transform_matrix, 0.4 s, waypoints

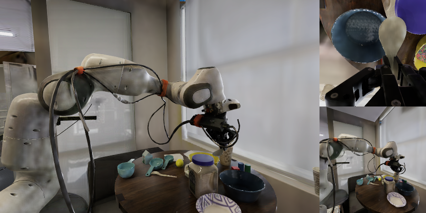R 693 -86 205, 34 7 -94, -16 99 1, 12. Camera 165 -555 427, 44 90 -7, 90 -44 -2
matrix: -0.928 -0.158 0.338 0.693 -0.144 0.987 0.067 -0.086 -0.345 0.013 -0.939 0.205; gripper: 0.012

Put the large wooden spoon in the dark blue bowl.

matrix: -0.866 -0.205 0.457 0.767 -0.180 0.979 0.099 -0.146 -0.467 0.004 -0.884 0.114; gripper: 0.000
